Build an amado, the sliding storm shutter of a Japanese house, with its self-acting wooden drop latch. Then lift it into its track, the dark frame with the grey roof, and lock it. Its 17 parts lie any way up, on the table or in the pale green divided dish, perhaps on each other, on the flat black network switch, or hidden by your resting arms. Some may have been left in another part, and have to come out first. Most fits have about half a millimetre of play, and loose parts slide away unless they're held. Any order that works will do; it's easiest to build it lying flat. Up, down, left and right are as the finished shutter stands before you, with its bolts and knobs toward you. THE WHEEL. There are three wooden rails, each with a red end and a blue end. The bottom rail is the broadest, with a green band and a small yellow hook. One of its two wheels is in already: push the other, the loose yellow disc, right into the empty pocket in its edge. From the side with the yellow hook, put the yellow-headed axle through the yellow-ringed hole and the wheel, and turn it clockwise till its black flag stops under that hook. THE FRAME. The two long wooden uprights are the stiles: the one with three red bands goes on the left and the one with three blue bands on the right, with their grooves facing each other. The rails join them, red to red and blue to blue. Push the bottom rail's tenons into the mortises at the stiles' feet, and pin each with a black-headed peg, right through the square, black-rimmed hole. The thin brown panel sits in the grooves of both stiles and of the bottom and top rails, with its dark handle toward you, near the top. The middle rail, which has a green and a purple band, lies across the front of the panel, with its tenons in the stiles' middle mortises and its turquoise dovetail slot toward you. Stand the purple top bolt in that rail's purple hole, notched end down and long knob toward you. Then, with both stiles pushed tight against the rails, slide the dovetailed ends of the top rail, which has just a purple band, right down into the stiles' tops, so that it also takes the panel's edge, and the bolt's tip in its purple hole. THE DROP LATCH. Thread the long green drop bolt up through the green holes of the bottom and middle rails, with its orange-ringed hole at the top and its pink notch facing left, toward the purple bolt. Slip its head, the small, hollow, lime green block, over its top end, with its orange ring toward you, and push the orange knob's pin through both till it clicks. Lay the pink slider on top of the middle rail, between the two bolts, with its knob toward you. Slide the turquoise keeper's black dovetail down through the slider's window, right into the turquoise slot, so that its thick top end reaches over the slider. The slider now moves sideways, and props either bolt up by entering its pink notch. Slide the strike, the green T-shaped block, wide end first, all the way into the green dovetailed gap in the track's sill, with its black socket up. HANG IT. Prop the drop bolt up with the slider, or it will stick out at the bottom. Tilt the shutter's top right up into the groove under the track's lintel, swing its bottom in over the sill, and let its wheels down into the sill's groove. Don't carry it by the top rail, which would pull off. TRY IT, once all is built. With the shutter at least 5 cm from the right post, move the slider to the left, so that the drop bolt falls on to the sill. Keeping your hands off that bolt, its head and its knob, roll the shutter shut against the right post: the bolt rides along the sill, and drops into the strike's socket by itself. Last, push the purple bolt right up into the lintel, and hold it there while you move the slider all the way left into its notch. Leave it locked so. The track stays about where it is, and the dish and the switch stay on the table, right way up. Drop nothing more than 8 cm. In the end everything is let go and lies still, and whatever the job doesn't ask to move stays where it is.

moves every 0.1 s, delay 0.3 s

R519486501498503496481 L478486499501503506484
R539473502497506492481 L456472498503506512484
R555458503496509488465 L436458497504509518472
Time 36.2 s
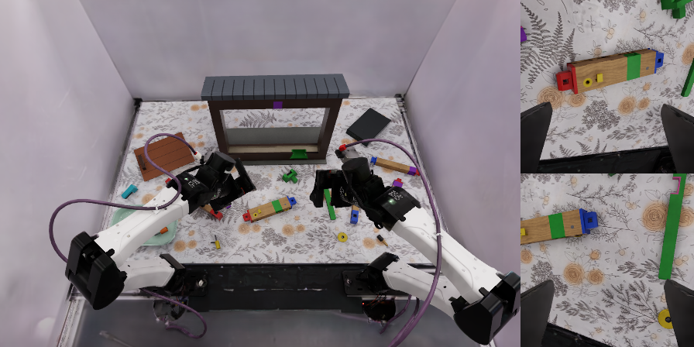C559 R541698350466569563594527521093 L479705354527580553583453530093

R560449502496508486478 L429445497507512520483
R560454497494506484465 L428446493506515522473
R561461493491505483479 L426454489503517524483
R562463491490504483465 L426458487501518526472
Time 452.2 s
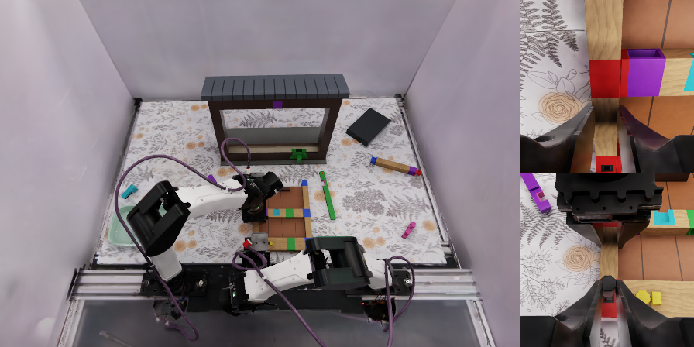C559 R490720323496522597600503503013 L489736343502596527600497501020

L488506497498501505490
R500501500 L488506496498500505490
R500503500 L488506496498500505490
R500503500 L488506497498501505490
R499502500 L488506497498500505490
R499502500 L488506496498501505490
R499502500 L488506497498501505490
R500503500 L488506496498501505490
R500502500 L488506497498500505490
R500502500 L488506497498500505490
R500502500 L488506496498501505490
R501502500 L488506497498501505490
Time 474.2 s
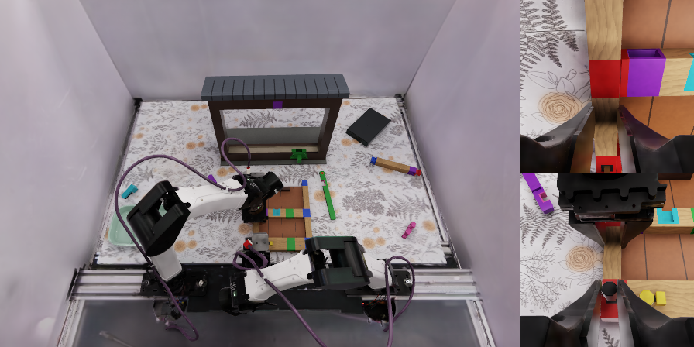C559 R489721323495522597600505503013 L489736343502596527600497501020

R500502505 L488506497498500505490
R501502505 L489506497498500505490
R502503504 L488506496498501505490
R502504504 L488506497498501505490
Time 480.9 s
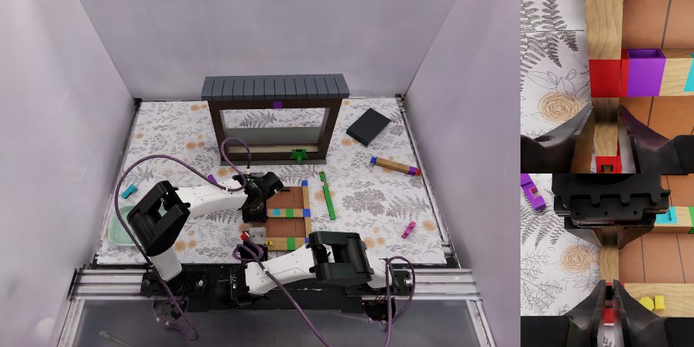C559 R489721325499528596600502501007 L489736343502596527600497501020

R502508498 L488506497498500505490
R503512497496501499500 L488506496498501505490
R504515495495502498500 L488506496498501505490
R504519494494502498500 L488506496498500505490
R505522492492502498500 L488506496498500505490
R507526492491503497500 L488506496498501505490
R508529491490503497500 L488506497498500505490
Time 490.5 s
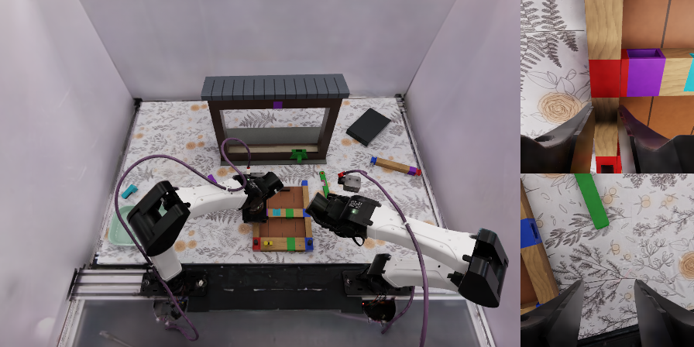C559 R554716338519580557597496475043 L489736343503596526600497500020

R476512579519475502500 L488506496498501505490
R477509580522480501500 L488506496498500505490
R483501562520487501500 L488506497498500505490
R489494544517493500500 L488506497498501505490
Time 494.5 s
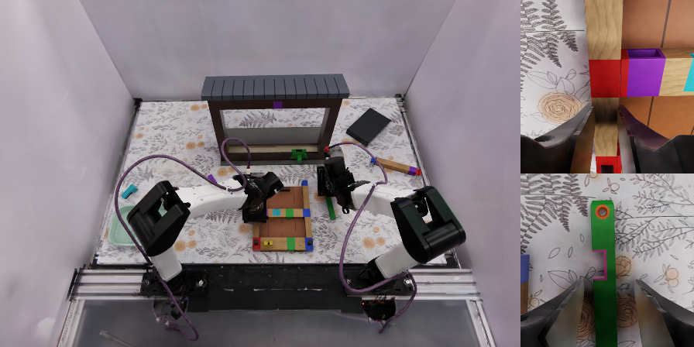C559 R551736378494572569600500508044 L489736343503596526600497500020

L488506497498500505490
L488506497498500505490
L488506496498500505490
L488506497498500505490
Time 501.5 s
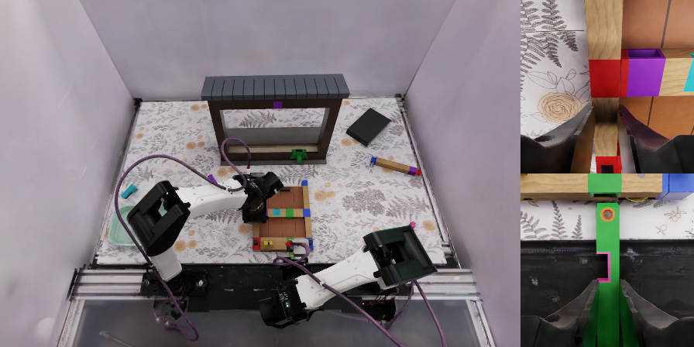C559 R518732302501571571600500499018 L489736343503596526600497500020

R501501504 L488506496498501505490
R502501503 L488506496498501505490
R503500502 L488506496498500505490
R503500502 L488506496498500505490
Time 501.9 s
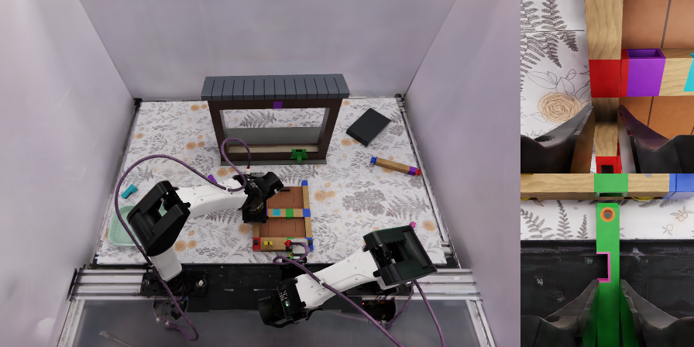C559 R517732302500571570600502499018 L489736343503596526600497500020

R504500502 L488506497498500505490
R504500502 L488506496498501505490
R504500501 L488506497498500505490
R503500501 L488506497498500505490
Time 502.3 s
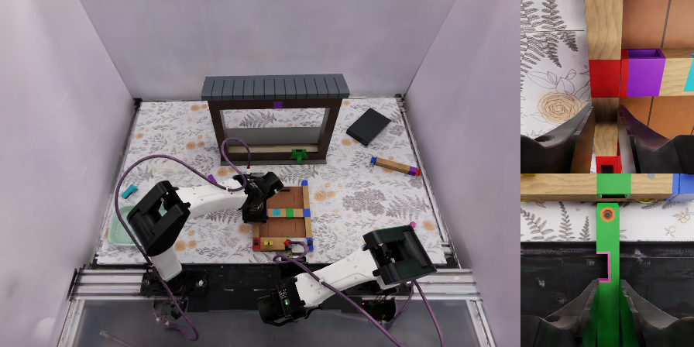C559 R516732302500571570600501499018 L489736343503596526600497500020

R503500500 L488506496498500505490
L488506496498501505490
L488506497498501505490
L488506496498500505490
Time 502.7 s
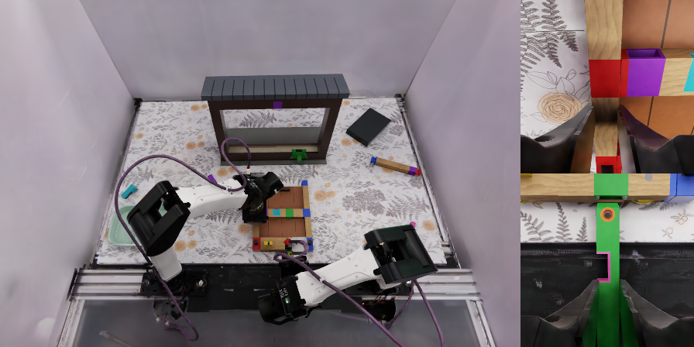C559 R517732303500572569600501499018 L489736343503596526600497500020

L488506496498500505490
L488506496498500505490
R500500502 L488506496498501505490
R501501504 L488506497498501505490
R501501504 L488506497498500505490
R500500503 L488506496498500505490
R498500501 L488506496498500505490
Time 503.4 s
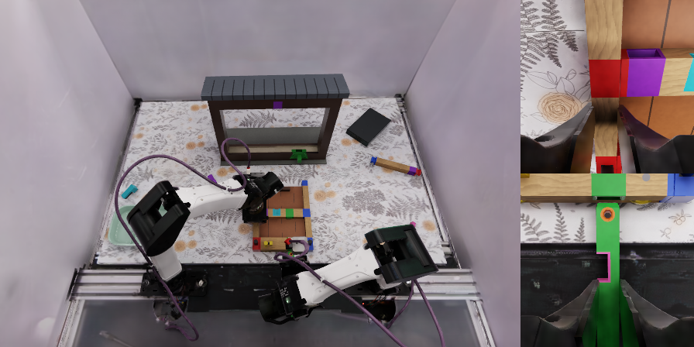C559 R517733303500572569600500499018 L489736343503596526600497500020

L488506496498501505490
L488506497498500505490
L488506497498500505490
L488506496498500505490
L488506496498500505490
R499499502 L488506496498501505490
R499499503 L488506497498500505490
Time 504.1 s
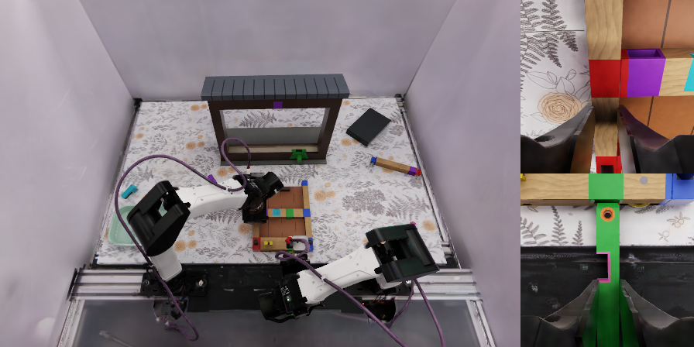C559 R518733303500572569600501499018 L489736343503596526600497500020

R499499503 L488506497498500505490
R499499502 L488506496498500505490
L488506496498501505490
L488506497498501505490
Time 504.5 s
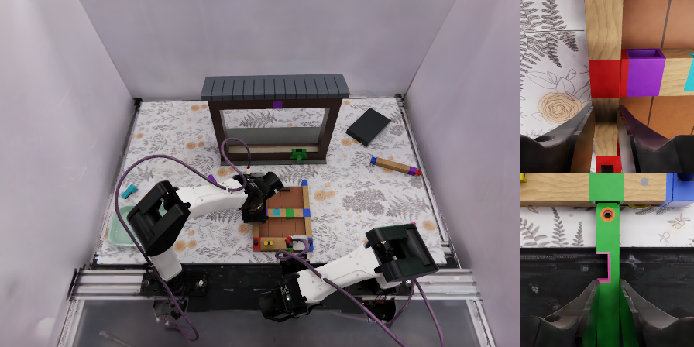C559 R518733304501572569600500499018 L489736343503596526600497500020

L488506496498500505490
L488506497498500505490
L488506496498500505490
L488506496498501505490
R499499502 L488506496498501505490
R500500503 L488506497498500505490
R500500503 L488506497498500505490
L488506497498500505490
L488506496498501505490
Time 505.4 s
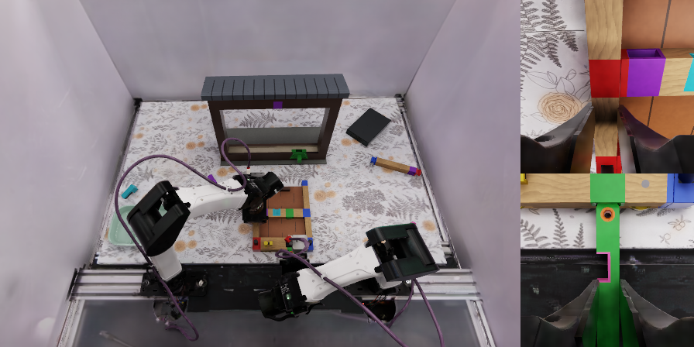C559 R517733304500572569600500499018 L489736343503596526600497500020

L488506496498501505490
L488506496498500505490
L488506497498500505490
L488506496498501505490
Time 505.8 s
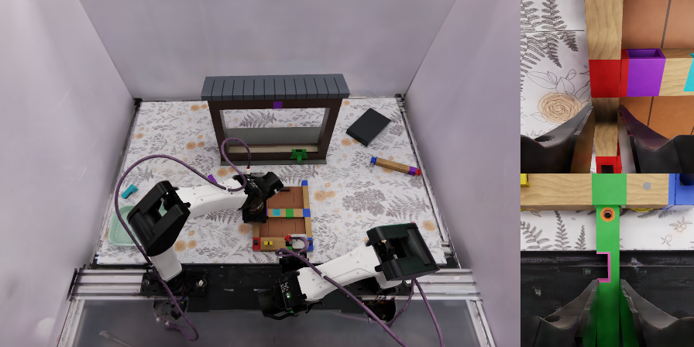C559 R517733304500572569600501499018 L489736343502596526600497500020

L488506497498501505490
L488506497498500505490
L488506497498500505490
R500499502 L488506497498501505490
R499499503 L488506496498501505490
R499499503 L488506496498501505490
R499499502 L488506496498500505490
L488506496498500505490
L488506497498500505490
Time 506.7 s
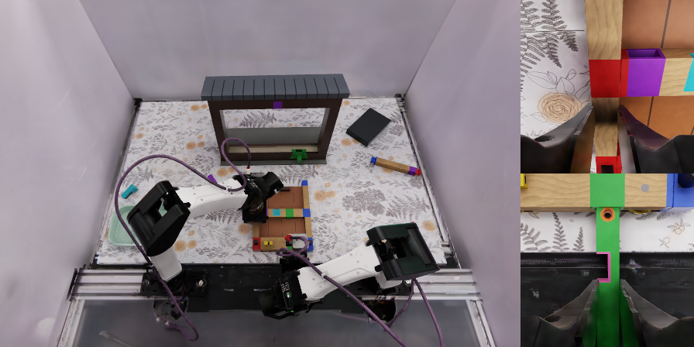C559 R517733305500572569600500499018 L489736343502596526600497500020

L488506496498500505490
L488506497498501505490
L488506496498500505490
L488506496498500505490
R500499503 L488506496498501505490
R500499505 L488506496498500505490
R500499504 L488506496498500505490
R500500503 L488506497498500505490
L488506496498501505490
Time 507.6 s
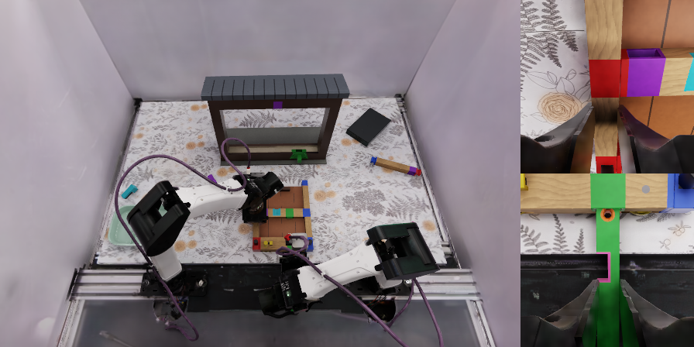C559 R517733305500572569600500499018 L489736343502596526600497500020

L488506496498500505490
L488506496498500505490
L488506497498500505490
L488506497498501505490
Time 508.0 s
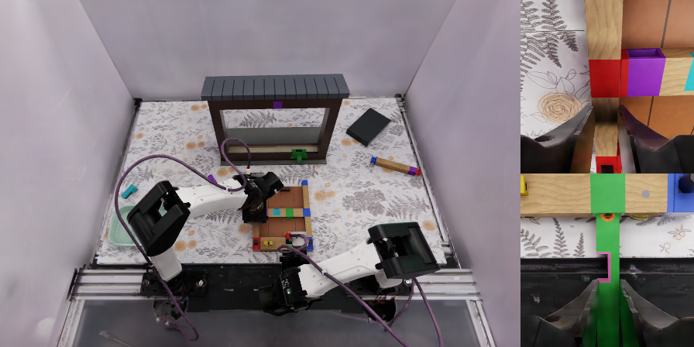C559 R517733306500572569600501499018 L489736343502596526600497500020

L488506497498500505490
R500499504 L488506496498500505490
R500499506 L488506496498501505490
R500499509 L488506496498501505490
R500499509 L488506496498500505490
R500499509 L488506496498500505490
R499499509 L488506497498500505490
R499499509 L488506496498501505490
R499499510 L488506496498501505490
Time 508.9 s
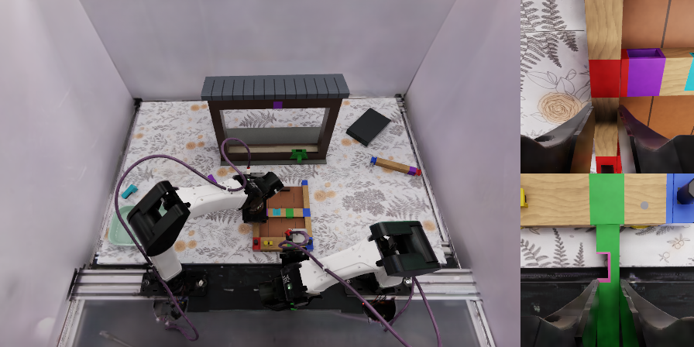C559 R517733308501572569600501498018 L489736343502596526600497500020

R500499507 L488506496498500505490
R500499504 L488506496498500505490
L488506496498501505490
L488506497498501505490
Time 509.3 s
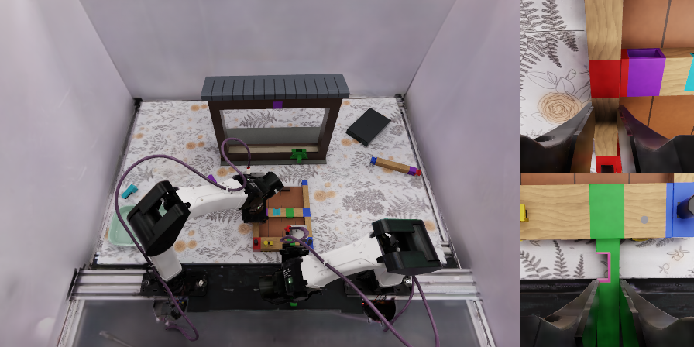C559 R517733311501573569600501498018 L489736343503596526600497501020

L488506496498501505490
L488506497498501505490
L489506496498501505490
L488506496498501505490
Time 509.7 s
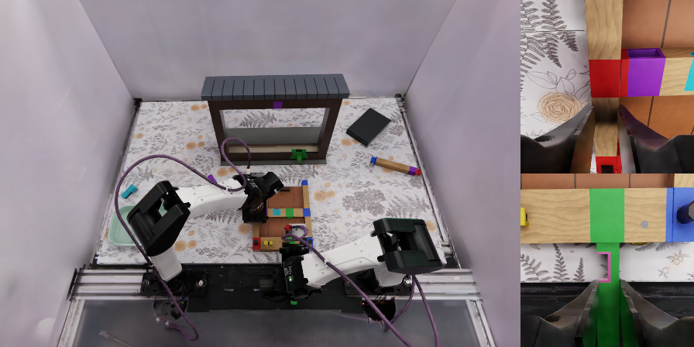C559 R518733312500573569600500499018 L489736343503596526600497501020

R499499503 L489506496498501505490
R499499506 L488506496498500505490
R499500509 L488506497498500505490
R499500510 L488506497498501505490
R499500510 L488506496498501505490
R499500509 L489506496498501505490
R499500509 L489506496498501505490
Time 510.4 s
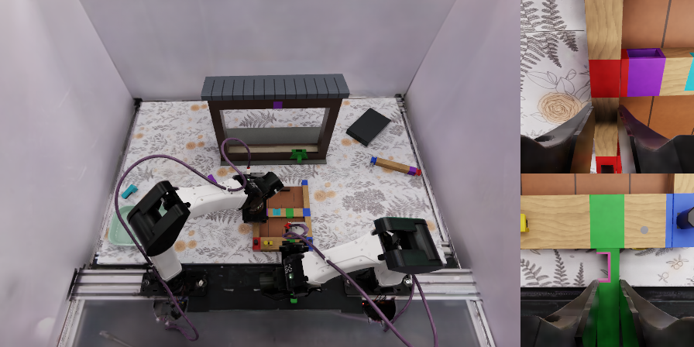C559 R517733314501573569600500499018 L489736343503596526600497501020

R499500509 L488506496498501505490
R499500507 L488506496498501505490
R499500504 L488506496498501505490
L488506497498501505490
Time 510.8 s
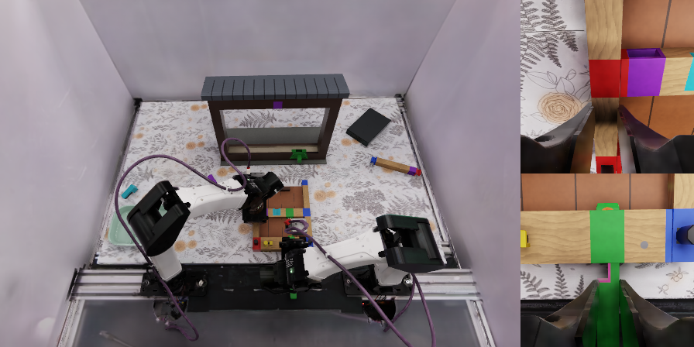C559 R517733316501572569600500499018 L489736343503596526600497501020

L488506496498501505490
L488506496498501505490
L489506496498501505490
L488506496498501505490
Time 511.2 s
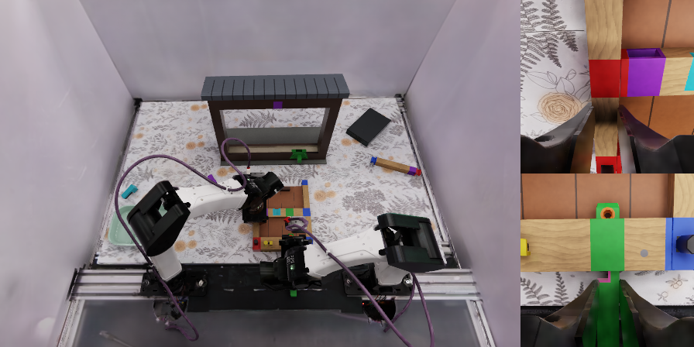C559 R517733317501572569600500499018 L489736343503596526600497501020

L488506497498501505490
R499500499 L488506496498501505490
R500500498 L488506496498501505490
R500501498499500500527 L489506496498501505490
R500500498499500500527 L488506497498500505490
R500500498499500500525 L488506496498501505490
R500502496 L488506496498501505490
R500504496 L488506496498501505490
R500504495 L488506497498500505490
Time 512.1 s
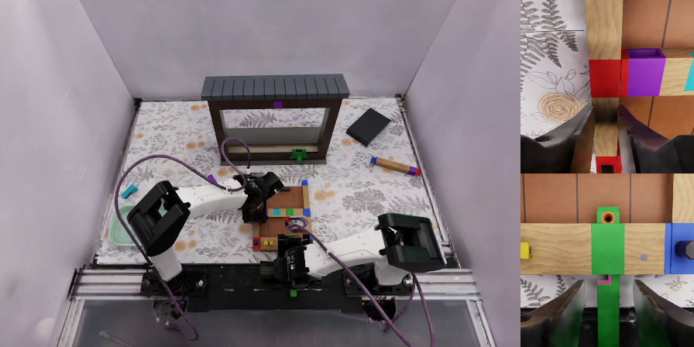C559 R517732318500571570600501499044 L489736343503596526600497501020

R500504495 L488506496498501505490
R501503483495500499500 L488506496498501505490
R501502470491500499500 L489506496498501505490
R501501459489500499500 L488506496498501505490
R499500453487500500500 L488506497498500505490
R501502453486502500500 L488506497498501505490
R504504456486503499500 L488506496498501505490
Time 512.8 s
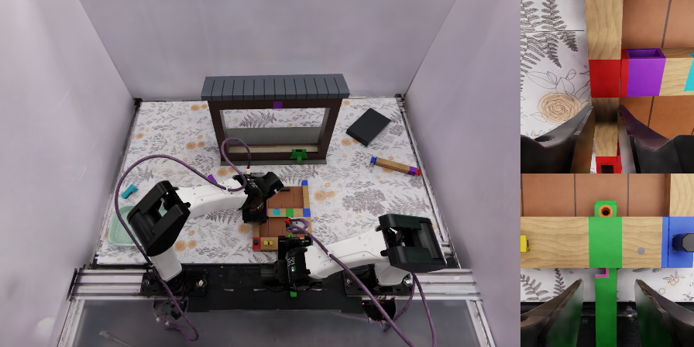C559 R518732313499573568600500501044 L489736343503596526600497501020

R505505468488503498500 L489506496498501505490
R504506470489503497500 L489506496498501505490
R503507473490503497500 L488506497498500505490
R502507471490502497500 L488506496498501505490
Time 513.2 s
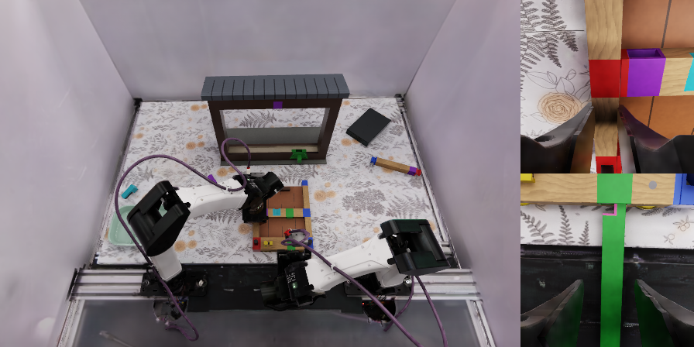C559 R517731303497579561600503502044 L489736343503596526600497501020

R502507477492502498500 L488506496498501505490
R503507480493502497500 L489506496498501505490
R502506482494502497500 L488506497498501505490
R502506481494502497500 L488506497498501505490
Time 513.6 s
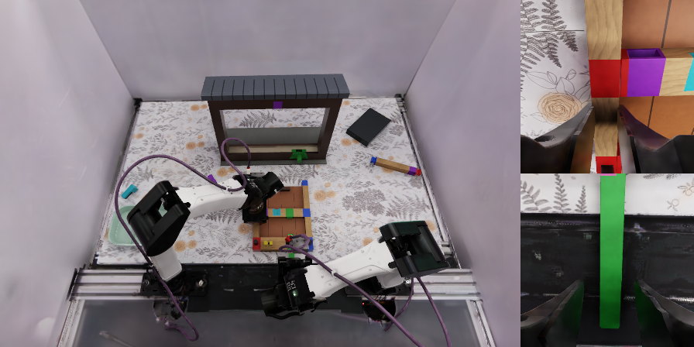C559 R517732297497583556600502501044 L489736343503596526600497501020

R502506482495501498500 L488506496498501505490
R502506483495501498500 L489506496498501505490
R502507484496501497500 L489505496498501505490
R502507485497502497500 L488506497498501505490
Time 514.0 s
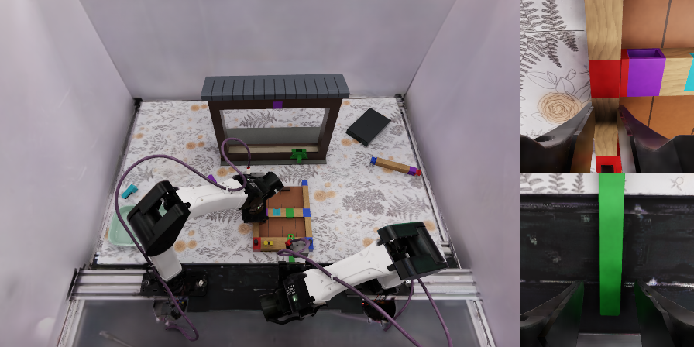C559 R517733293498585553600502500044 L489736343503596526600497501020

R502506487497502497500 L488506496498501505490
R502504489497502498500 L488506496498501505490
R502503492497502498500 L489506496498501505490
R502503493497501498500 L488506497498501505490
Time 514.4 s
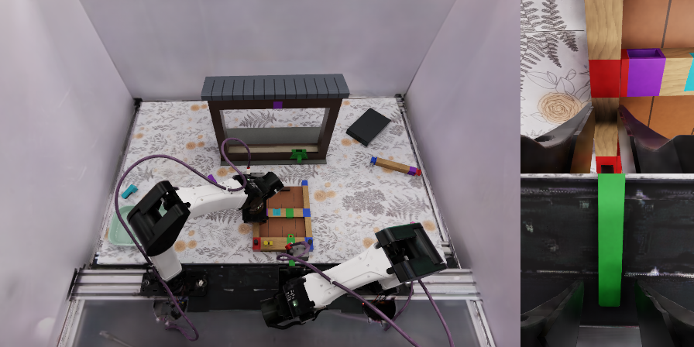C559 R517734291498586552600502501044 L489736343503596526600497501020

R502503493498501497500 L488506497498500505490
R502503493498501497500 L488506496498501505490
R502502494498501497500 L489506496498501505490
R502502496 L489506496498501505490
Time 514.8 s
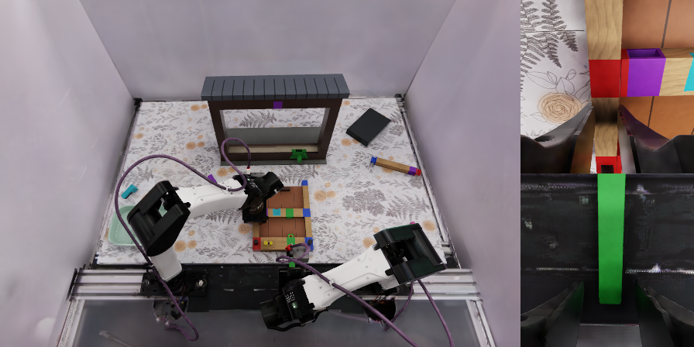C559 R517735290498586551600503500044 L489736343503596526600497501020

R502501498 L488506496498500505490
L488506497498501505490
L488506496498501505490
L488506497498501505490
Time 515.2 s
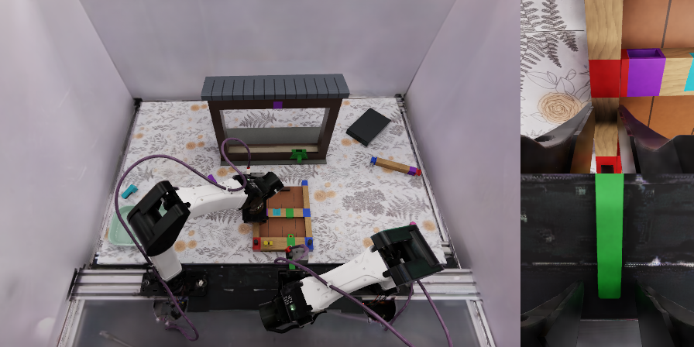C559 R518735289500587550600501499044 L489736343503596526600497501020

L489506496498501505490
L488506496498501505490
R500499500500500501460 L488506496498501505490
R500499500500500501460 L488506496498501505490
R500500500500500501468 L488506497498501505490
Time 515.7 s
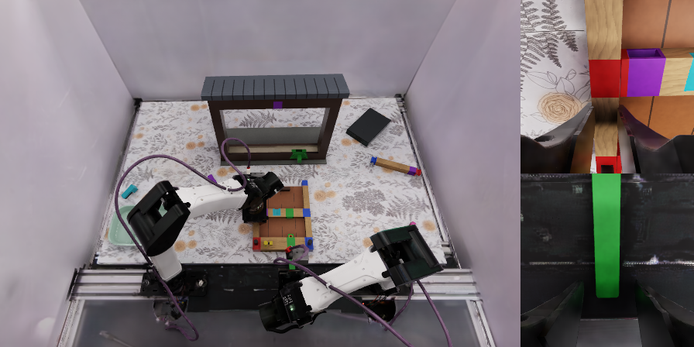C559 R518735288501587550600500499044 L489736343503596526600497501020

R500499501500500501483 L488506496498501505490
R500499501500500501483 L488506497498501505490
R500500501500500501483 L489506496498501505490
L488506496498501505490
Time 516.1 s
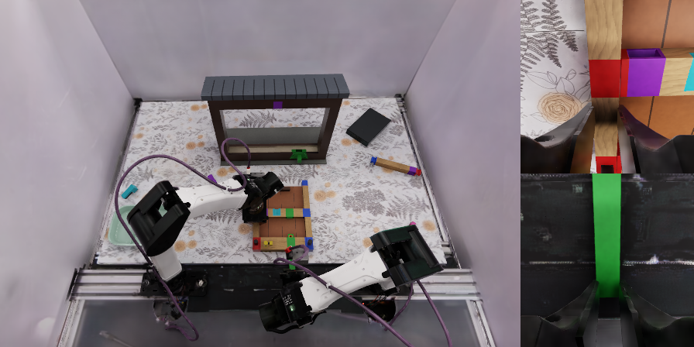C559 R518735288501587549600500499017 L489736343503596526600497501020

L489506496498501505490
L488506497498500505490
L488506497498501505490
L488506496498501505490
L489506496498501505490
L489506496498501505490
L488506496498501505490
L488506497498500505490
R500499503 L488506496498501505490
R500499507 L488506496498501505490
R500499508 L489506496498501505490
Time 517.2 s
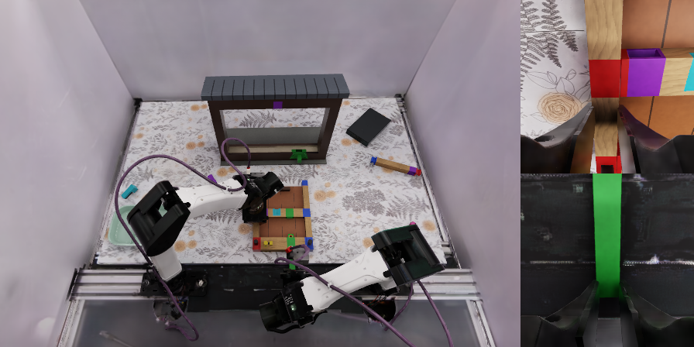C559 R518735288500587549600501499017 L489736343503596526600497501020

R500499510 L488506496498501505490
R499499512 L488506496498501505490
R500499512 L488506496498501505490
R500499513 L488506496498501505490
R501499513 L488506496498501505490
R500499512 L488506496498501505490
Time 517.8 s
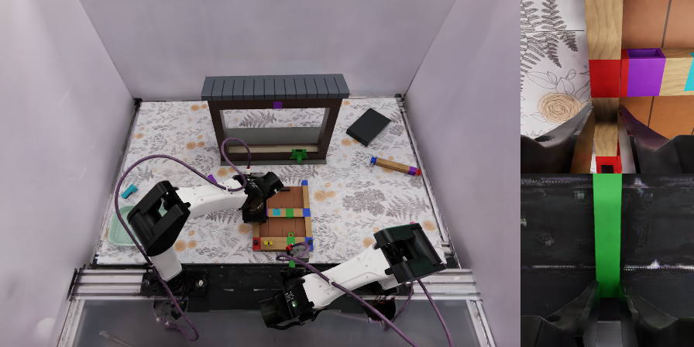C559 R518735290499587549600502498018 L489736343503596526600497501020

R501499512 L488506497498501505490
R501499513 L488506497498501505490
R500499513 L488506496498501505490
R500499513 L489506496498501505490
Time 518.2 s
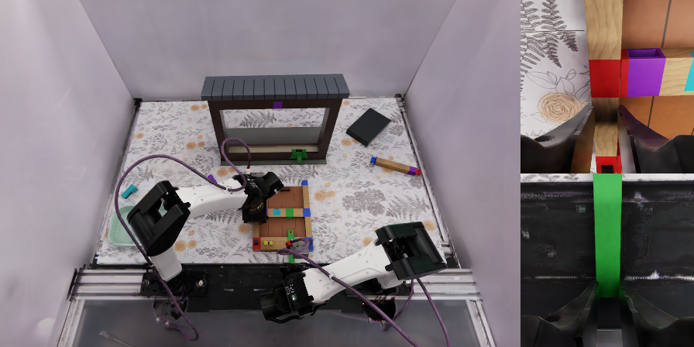C559 R517735292499588548600502498018 L489736343503596526600497501020

R500499513 L489506496498501505490
R501499512 L488506496498501505490
R501499513 L488505496498501505490
R500499513 L488506496498500505490
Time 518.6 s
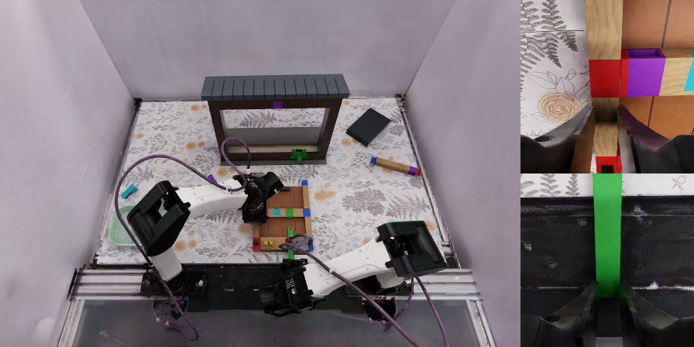C559 R517735295500588548600501498018 L489736343503596526600497501020

R500499513 L488506496498501505490
R500499513 L488506496498501505490
R500499513502498499490 L488506496498501505490
R500499513 L488506496498501505490
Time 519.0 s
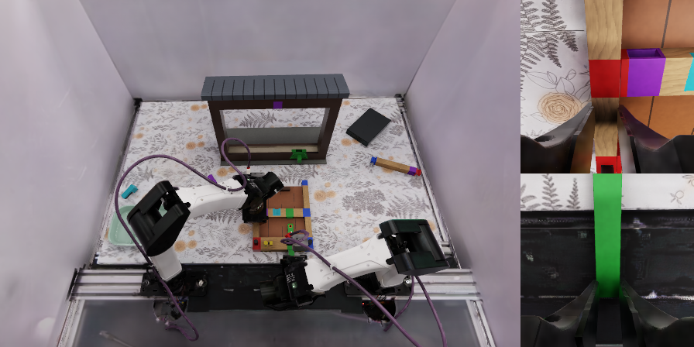C559 R517735298500588548600501498018 L489736343503596526600497501020

R500499513 L488506497498500505490
R500499514 L488506496498501505490
R500499513 L488506496498501505490
R499499514 L488506496498501505490
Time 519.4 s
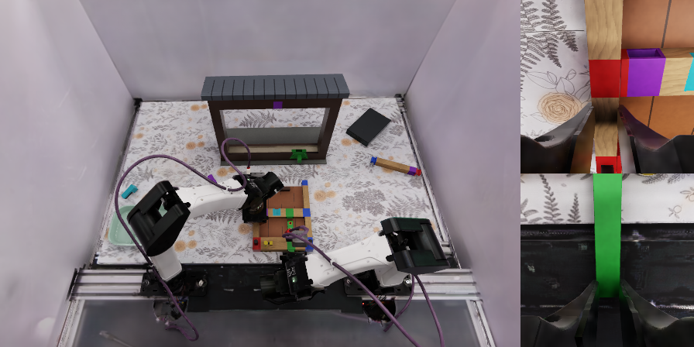C559 R517735300500588548600501498018 L489736343503596526600497501020

R500499514 L488506497498501505490
R499499513 L488506496498501505490
R499500513 L488506496498501505490
R499499513 L489506496498501505490
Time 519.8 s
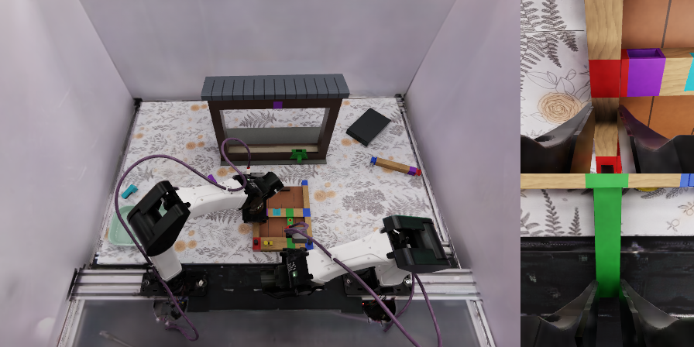C559 R518735303500588548600501498018 L489736343503596526600497501020

R499499513 L488506496498501505490
R499499514 L488506496498500505490
R499499514 L488506497498501505490
R499500514 L488506496498501505490
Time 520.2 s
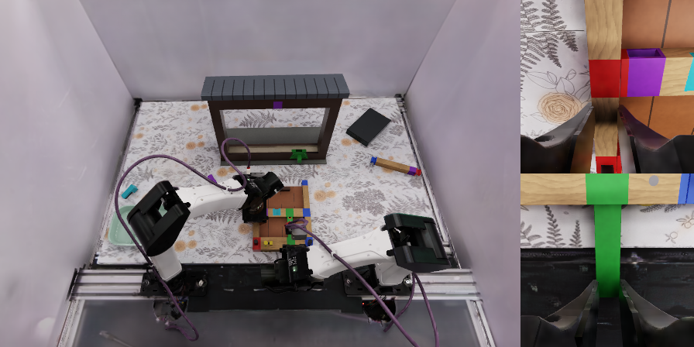C559 R518735305500588548600501499018 L489736343503596526600497501020

R499499514 L488506497498500505490
R499499515 L489506496498501505490
R499499514 L488506496498501505490
R499500514 L488506496498501505490
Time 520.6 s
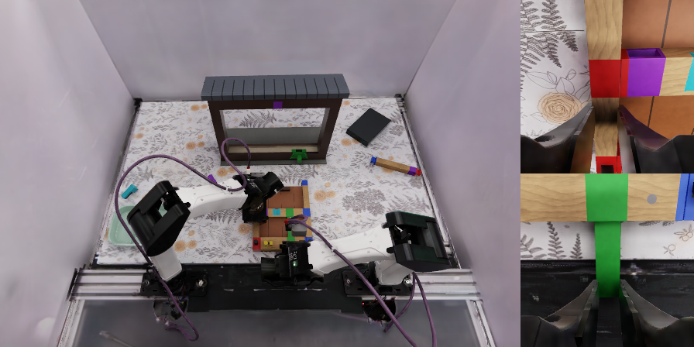C559 R518735308500588548600501499018 L489736343503596526600497501020

R499500514 L488506496498501505490
R499500514 L488506496498501505490
R498500514 L488506496498501505490
R498499514 L488506497498500505490
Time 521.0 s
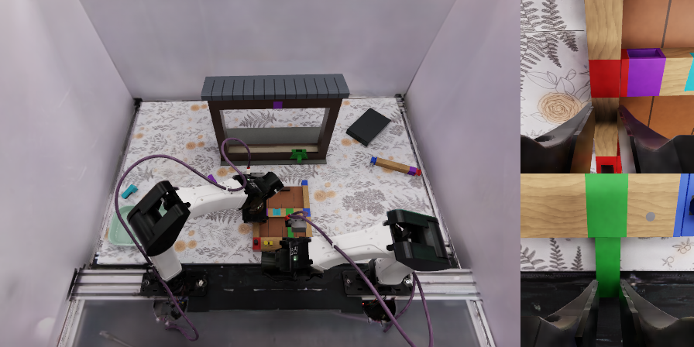C559 R518735310500588548600501499018 L489736343503596526600497501020

R498499513 L488506496498501505490
R498500514 L488505496498501505490
R498499514 L488506496498501505490
R498500514 L488506496498500505490
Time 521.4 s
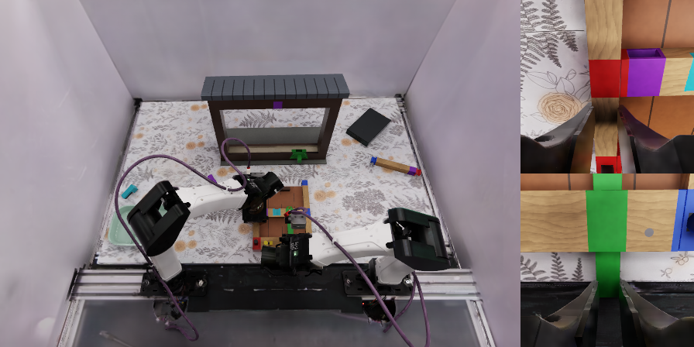C559 R518735313500588548600501499018 L489736343503596526600497501020

R499500511 L488506497498501505490
R499500508 L488506496498501505490
R499500506 L488506496498501505490
R499500506 L489506496498501505490
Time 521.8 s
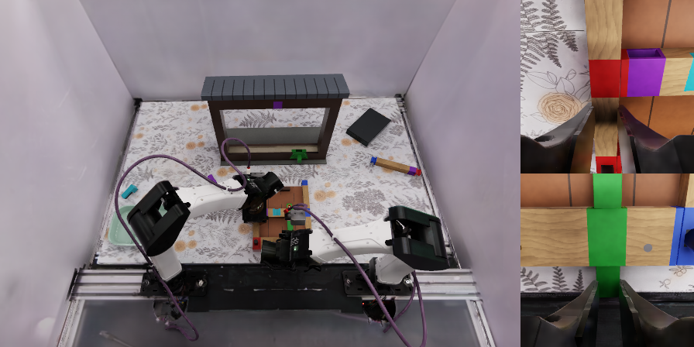C559 R518735315500588548600500499018 L489736343503596526600497501020

R500500505 L488506496498500505490
R500500505 L488506496498501505490
R500500504 L488506496498501505490
R500500503 L488506497498500505490
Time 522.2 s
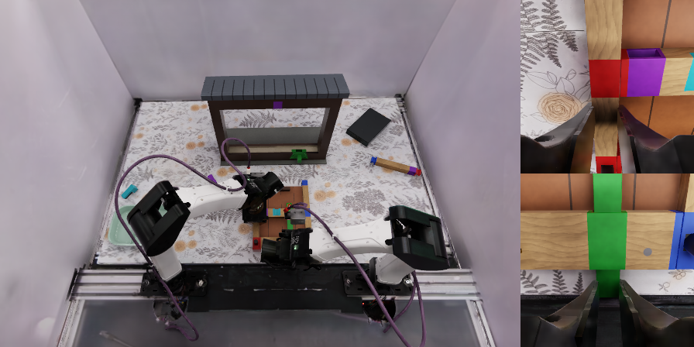C559 R518735316500588548600500499018 L489736343503596526600497501020

R500500503 L488506496498501505490
R500500502 L488506496498501505490
R500500502 L489506496498501505490
L488506496498500505490
